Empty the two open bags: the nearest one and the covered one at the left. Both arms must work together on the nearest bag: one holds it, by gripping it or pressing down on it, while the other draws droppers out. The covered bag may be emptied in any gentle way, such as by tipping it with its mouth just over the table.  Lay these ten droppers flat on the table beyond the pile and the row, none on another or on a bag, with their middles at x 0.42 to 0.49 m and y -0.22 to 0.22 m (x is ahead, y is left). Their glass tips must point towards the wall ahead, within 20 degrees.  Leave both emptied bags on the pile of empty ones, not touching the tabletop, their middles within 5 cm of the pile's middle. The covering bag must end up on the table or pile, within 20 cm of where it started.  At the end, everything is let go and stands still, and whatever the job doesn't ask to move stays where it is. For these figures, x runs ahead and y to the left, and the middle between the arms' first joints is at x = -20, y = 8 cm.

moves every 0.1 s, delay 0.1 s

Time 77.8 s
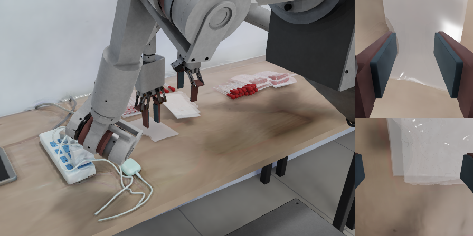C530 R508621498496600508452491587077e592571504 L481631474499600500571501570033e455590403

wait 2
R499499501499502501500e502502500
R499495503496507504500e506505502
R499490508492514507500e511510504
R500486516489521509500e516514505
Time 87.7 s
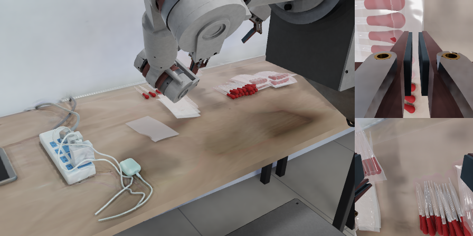C530 R552597570439579508577556532077e632593510 L516618544476589539547545424005e487571442

L503499501
L500500500
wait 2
L499506501503500502496
L498511502505500503496
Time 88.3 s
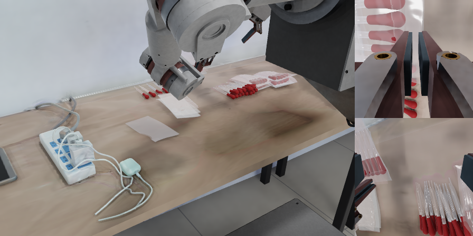C530 R552597570439579508577556532077e632593510 L517617546475588541546548425005e490570443

L499513501504500503496e511519487
L499511501504500503496e515521486
L503509499
L501507500502500501496
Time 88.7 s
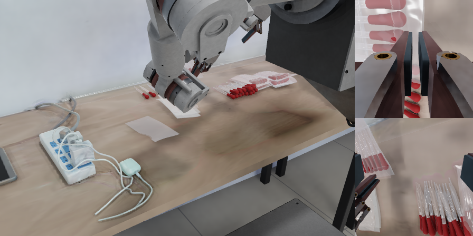C530 R552597570439579508577556532077e632593510 L516623546471584545544554429005e492577439

L499507501503500502496e510513489
L498508500503500502496e513516487
L501509499503500501496
L501508500502500502496
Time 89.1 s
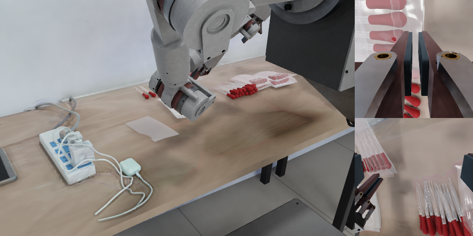C530 R552597570439579508577556532077e632593510 L516625547469581550543559431005e495581435

L500507500502500502496
L500505500e511511490
L499503501e514510491
L501505500503500501496
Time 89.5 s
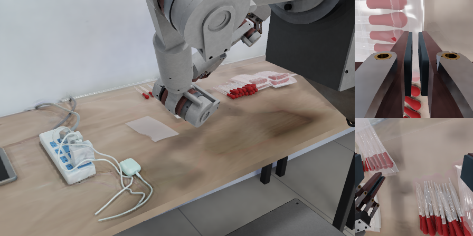C530 R552597570439579508577556532077e632593510 L515627547467579552541562433005e497584432

L500504501506500504496
L499504500506500504496
L500504500505500503500e510512486
L499505500504500503500e514513486
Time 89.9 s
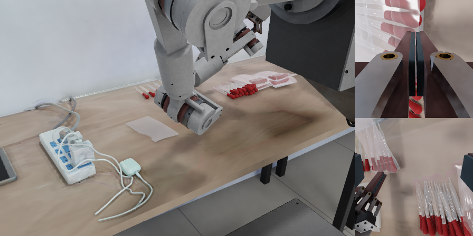C530 R552597570439579508577556532077e632593510 L515628548463572558538569438001e499587429

L501505498
L501502498503500502500
L501500499506500504500
L501502498507500504500e512513482
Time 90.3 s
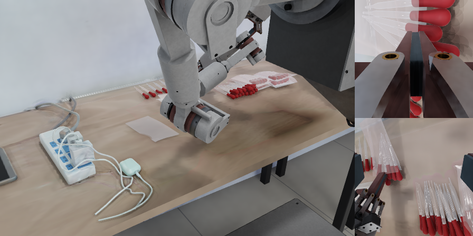C530 R552597570439579508577556532077e632593510 L515628548461567563536574443000e502591424

L501503498504500503500e516512483
L501504496503500502500
L501501498506500504500
L501502498504500503500e510508487
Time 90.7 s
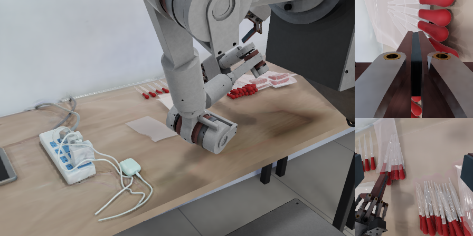C530 R552597570439579508577556532077e632593510 L515628547457559568531581450000e505595419

L500500500500500500500
L500500500500500500500
hold
hold
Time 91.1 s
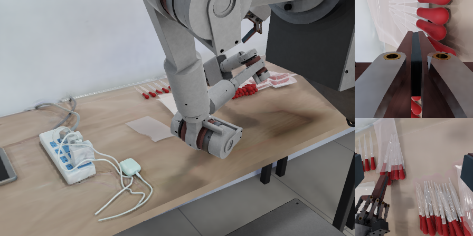C530 R552597570439579508577556532077e632593510 L516629546456557569530582451000e507597416

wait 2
L501494499
L502488498
L502487498
L501492499e510502495
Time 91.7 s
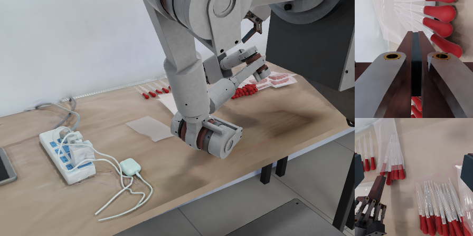C530 R552597570439579508577556532077e632593510 L516626546456557569529582451000e508597416

L500492499500500500540e511503495
L500489497500500499540
L500487497500500500540
L500487497500500500540
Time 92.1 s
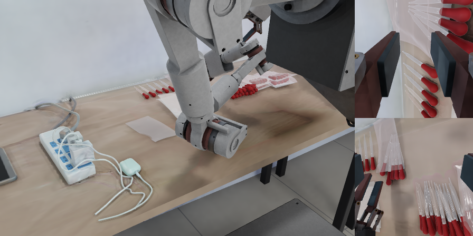C530 R552597570439579508577556532077e632593510 L516620546456556570528583452034e510597415

L500486498500500500536
L500489499500500500524
L500495500500500500509
hold
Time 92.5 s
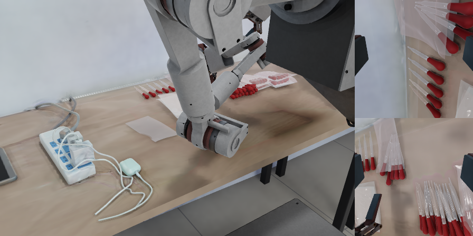C530 R552597570439579508577556532077e632593510 L516616545456557570529582451076e510597415

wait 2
L497502499500499498500e499501499
L487505496500494492500e498501499
L474508492499488484500e496500500
L465510489499483477500e495500500
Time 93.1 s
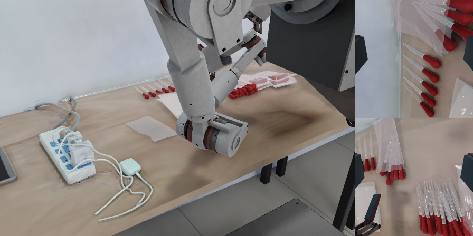C530 R552597570439579508577556532077e632593510 L513618543458561567539579453077e510597415

L460510485500479471500e494500500
L457509481500476467500e492500499
L458505478501473464500e492500500
L462498477502472462500e492500500
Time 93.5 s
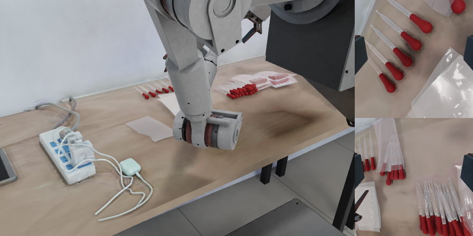C530 R552597570439579508577556532077e632593510 L496623536471579554584548474077e508597415

L465490477504472461500e492500500
L468481478505473462500e493500499
L470475478506475464500e493499499
L471469478508477466500e494500498
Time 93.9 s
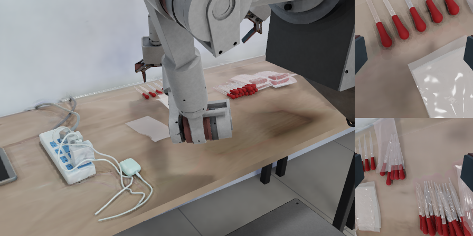C530 R552597570439579508577556532077e632593510 L483619526497586551599498510077e505597415

L474465478508480470500e495500499
L476464479507483474500e496499500
L479467481507486478500e496499500
L482472483507489483500e498500499
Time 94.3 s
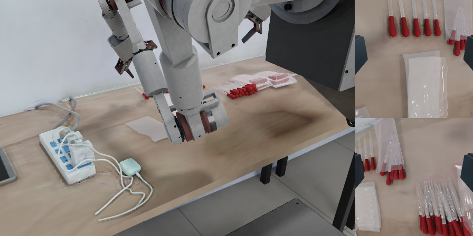C530 R552597570439579508577556532077e632593510 L473605517519576562579451536077e503597414

L487479486505492489500e499500499
L492487492503495494500e499500499
L497495497e499500500
hold
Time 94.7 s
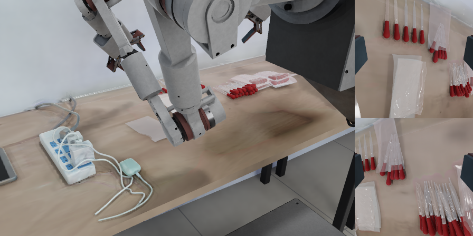C530 R552597570439579508577556532077e632593510 L468596511524567571563434541077e502597414

hold
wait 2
R499500500499501500500e498499500
R495502500497503499500e495498501
R490506501494506498500e492496502
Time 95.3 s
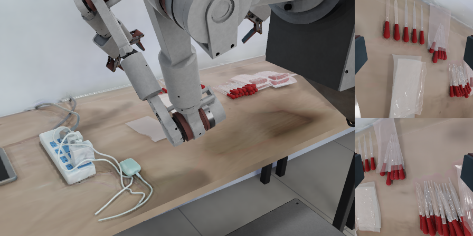C530 R552598571439579508577556530077e632593510 L467596511524567571563434541077e502597414

R485508501491508498500e487494502
R480510499489509498500e483492502
R476512497488511497500e481490502
R474514496486513495500e478488502
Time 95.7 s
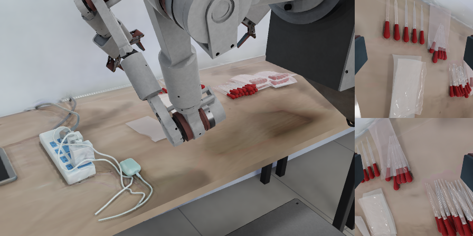C530 R545602571443582504582556511077e626590510 L467596511524567571563434541077e502597414

R472515494486515494500e475486502
R470515492486516493500e474485501
R469516489486516491500e473482501
R470516487487517490500e472481500
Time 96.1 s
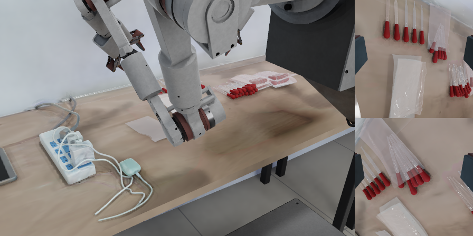C530 R533610568453588498586546478077e616584511 L467596511524567571563434541077e502597414

R471516484488517490500e473481499
R473515483490517489500e473480498
R477514483492517488500e474479497
R480513482494517487500e475479497
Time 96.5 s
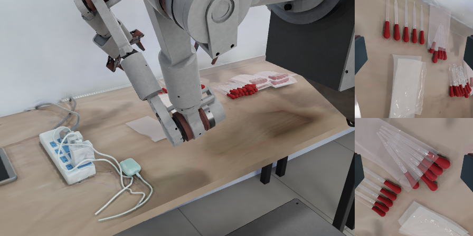C530 R522618562467594493581525447077e605576511 L467596511524567571563434541077e502597414

R483513482496516487500e477479496
R486510484498515488500e478480495
R489509485499514489500e480481495
R491508487500513490500e483483495
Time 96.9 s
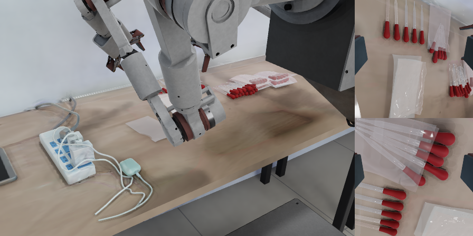C530 R516623555484599494568506427077e595568509 L467596511524567571563434541077e502597414

R494506489502512491500e485485495
R497504491502510492500e488488495
R498503493502507494500e490489496
R498501495502505496500e493493496
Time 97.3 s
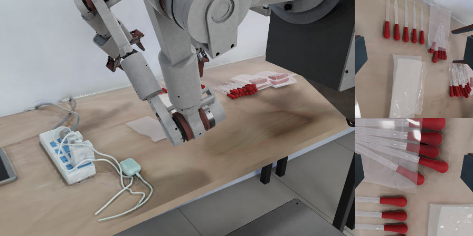C530 R514626552496600497556500417077e589562508 L467596511524567571563434541077e502597414

R499501496501503498500e496495498
R499500498e498498499
hold
hold
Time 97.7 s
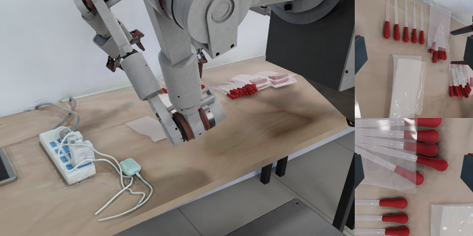C530 R514627551500600499552500414077e588560507 L467596511524567571563434541077e502597414

hold
hold
R500502500500500500460
R500505499500501500460
R500506499500501499460
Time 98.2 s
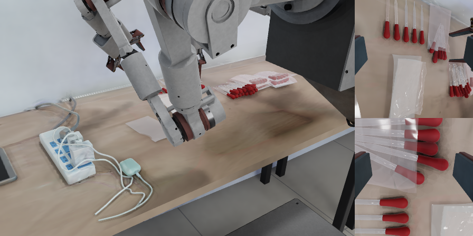C530 R514627551500600500552500414068e588560507 L467596511524567571563434541077e502597414

R501506500500500499475
R501506500500500500490
R500506499
R500506499500501500500
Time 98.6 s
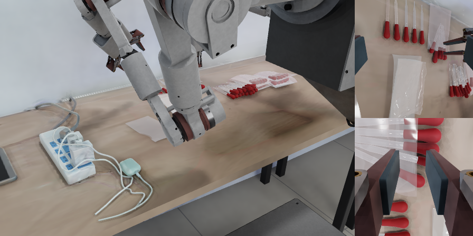C530 R513629550500600500551500414023e588560506 L467596511524567571563434541077e502597414

R501506500
R501506500
R500505499
R500504500e503501505
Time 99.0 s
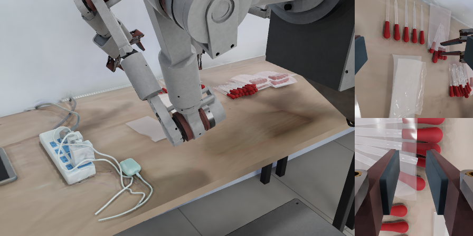C530 R513632550500600500551500414023e588561506 L467596511524567571563434541077e502597414

R500503500e504501506
R502501502500500500484
R501500501500500500484
R500501500500500500492
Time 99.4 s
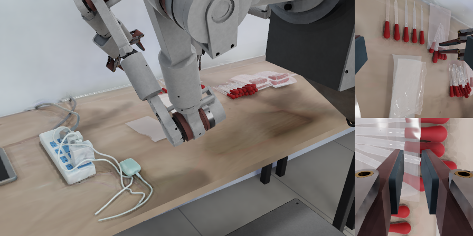C530 R513632550499600500550500414011e589562508 L467596511524567571563434541077e502597414

hold
hold
hold
R500496500
R500492499
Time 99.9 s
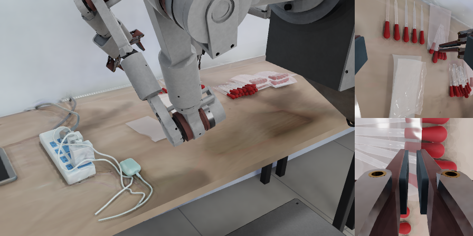C530 R513632550499600500550500414007e589562507 L467596511524567571563434541077e502597414

R500493499505498503494
R500495499510496506494
R501498497511495507495
R501498497511495507495
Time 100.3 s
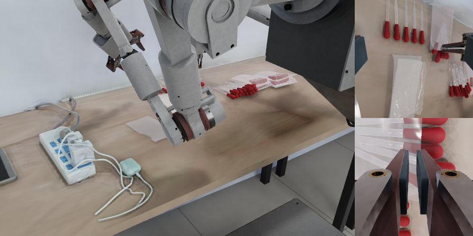C530 R513630550495600507552509415007e592569504 L467596511524567571563434541077e502597414

R502498497510495507495
R502498497510494507495e527529496
R502498498510493507495e530526501
R502498500509493507495
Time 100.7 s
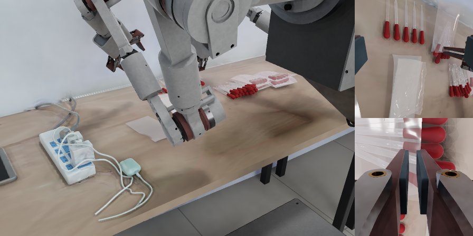C530 R514628549482595523558530424007e603584498 L467596511524567571563434541077e502597414

R501498499508493507495
R501499498508492507495
R502500499505496504495e519511502
R502501500e508502505
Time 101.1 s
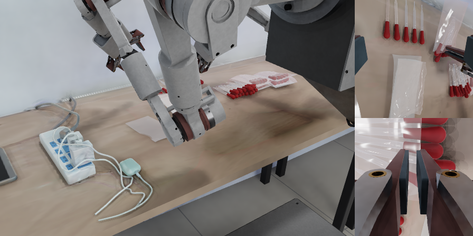C530 R514628548469590532562544435007e612592495 L467596511524567571563434541077e502597414

hold
hold
hold
hold
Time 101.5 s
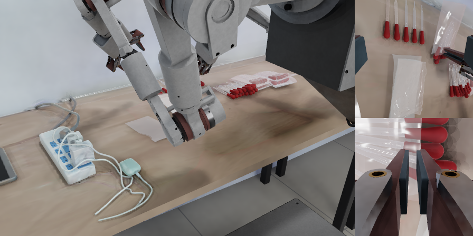C530 R514628548469590532562545436007e614593496 L467596511524567571563434541077e502597414

hold
R499500500502498502495
R498499500504496504495
R499500500503496503495
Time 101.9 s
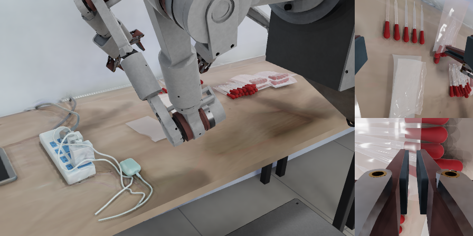C530 R513627549466588534562548438007e616593496 L467596511524567571563434541077e502597414

R499501500503496503495
R499500501504496505495e517507503
R500501500503497504495e515506504
R500501502506499505495
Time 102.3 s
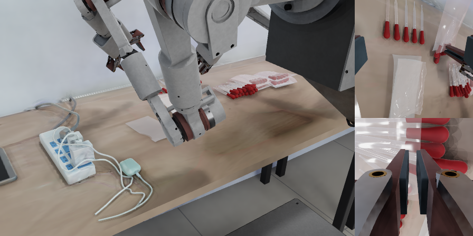C530 R513627549459583536562555444007e622597496 L467596511524567571563434541077e502597414

R499501502509500509495
R501503500505500507495
R502502499506500507495
R500498500509500510495
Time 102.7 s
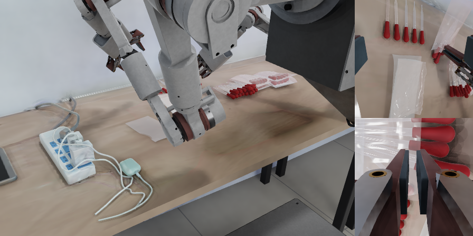C530 R512626550449574544555568451007e630602492 L467596511524567571563434541077e502597414

R502502499505500506495
R503504498
hold
hold
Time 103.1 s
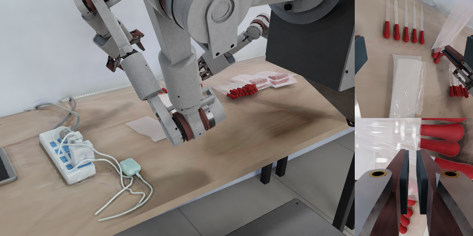C530 R512627549444567549551574456006e636605489 L467596511524567571563434541077e502597414

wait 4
R497497504
R493494507500502500495
R492493508
R492491507504503504495
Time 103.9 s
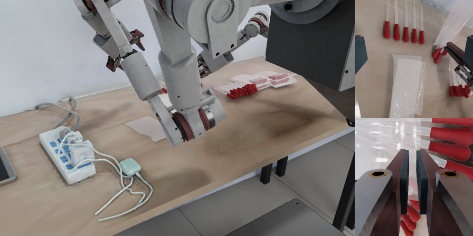C530 R510626551445567550550574455006e635604490 L467596511524567571563434541077e502597414

R494489507508504508495
R497494503505502506495
R496497504506502506495
R493494509510503510495
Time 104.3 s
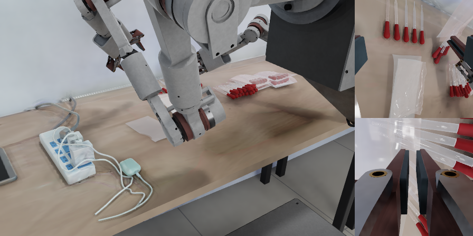C530 R507621554441556558540583460006e635605487 L467596511524567571563434541077e502597414

R497499505506502506495
R498500503505500503495
R494495506507500506495
R493499508508500508495
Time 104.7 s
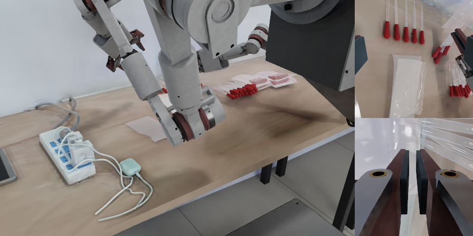C530 R505618558438543565530590469006e638607484 L467596511524567571563434541077e502597414

R494504509509500509495
R497505506506500505495
R497507505505500504495
R494506509508500507495
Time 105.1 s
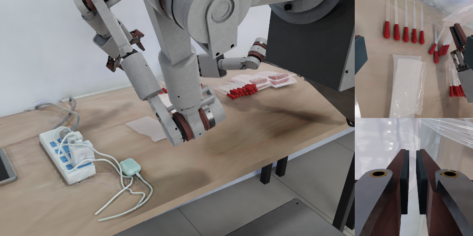C530 R503619561434528569519596480006e641608480 L467596511524567571563434541077e502597414

R495508508507500506495
R498500503503500503495
R500490500
R500486500501500501495
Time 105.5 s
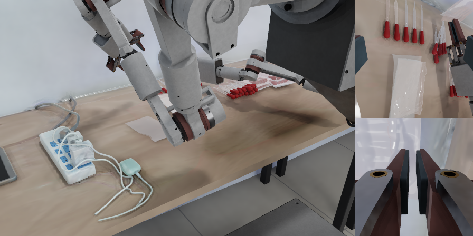C530 R501621563432518571513598488006e640609475 L467596511524567571563434541077e502597414

R500487500
R503491496496501497495
R506493492492502493495
R505492493494501494495
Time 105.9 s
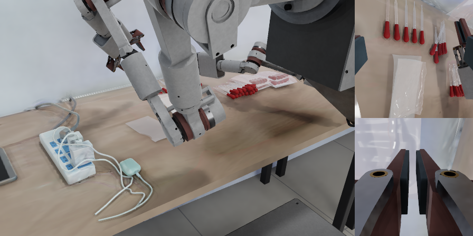C530 R502616563433520571514598485006e640608477 L467596511524567571563434541077e502597414

R504491493494501494495
R506492492492501492495
R504492493493501494496
R504493494494501496496
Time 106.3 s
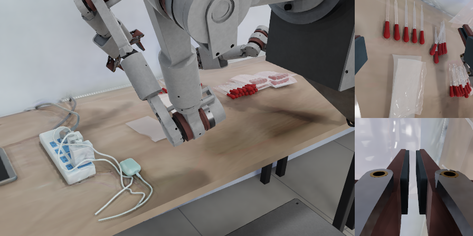C530 R505613559438538569526593472006e637607481 L467596511524567571563434541077e502597414

R505495494494501495496
R504495495495501495496
R503496495496501497496
R503497496496501497496
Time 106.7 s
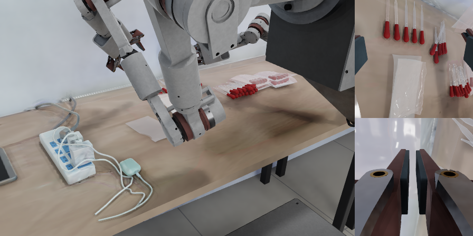C530 R507612556443548566532588464006e633606482 L467596511524567571563434541077e502597414

R503497496496501497496
R502496496496500497496
R503497496497500497496e494496508
R503497498497501498496
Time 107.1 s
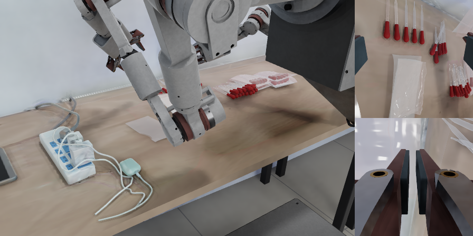C530 R509611554446555564536584458006e629604483 L467596511524567571563434541077e502597414

R502497498498501498496
R502498499498500498496
R500498497
R501498498498501499496
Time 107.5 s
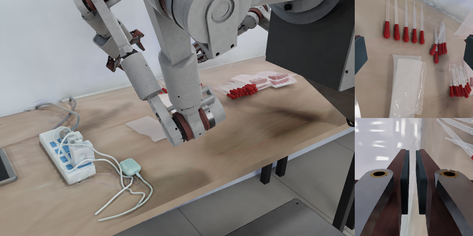C530 R510610553448559562538581455006e627603485 L467596511524567571563434541077e502597414

R502499498498501498496e497496510
R501498499e499496512
R501498500499500498496
R501499498
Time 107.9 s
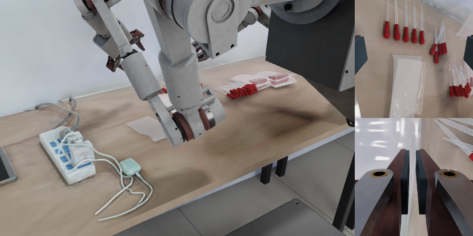C530 R511609553450561561539579453006e626602487 L467596511524567571563434541077e502597414

R501498499499500499496
R501499499498500499496
R501499498498500499496
R501499498499500498496e498496509
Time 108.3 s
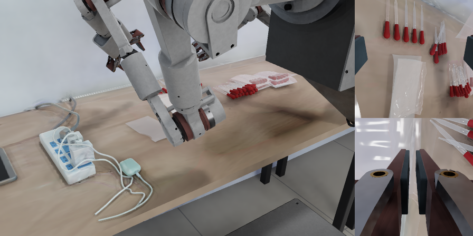C530 R511609552451564560540577451006e625601488 L467596511524567571563434541077e502597414

R501499499499500498496e498496511
R501498500499501499496
R501498498498501499496
hold
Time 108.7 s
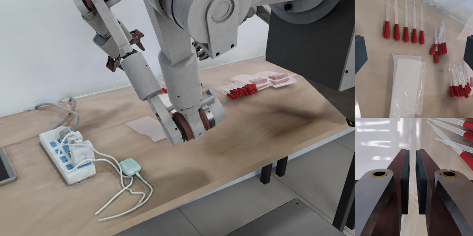C530 R512609551453566558542575449006e624600490 L467596511524567571563434541077e502597414

hold
Re503499505
Re503499505
hold
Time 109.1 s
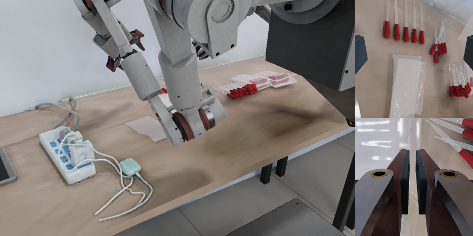C530 R512608551453567558542574448006e623599491 L467596511524567571563434541077e502597414

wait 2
R496505493497500499496e497497503
R486515474488500497496e484490506
R478523450479501494496e468480509
R478523431474502489496e457471511
